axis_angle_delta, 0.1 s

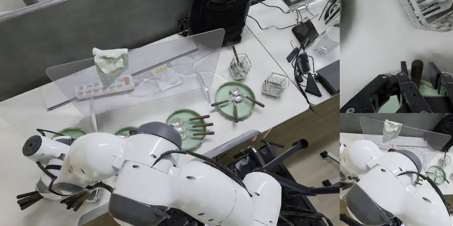R 444 468 47, -9 -4 -99, -39 92 0, 36. Camera 138 173 1039, 34 -17 -92, -45 -89 0

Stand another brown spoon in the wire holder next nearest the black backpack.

position: 0.0 0.0 0.0; rotation: 0.03 0.87 0.50 0.1; gripper: 0.0
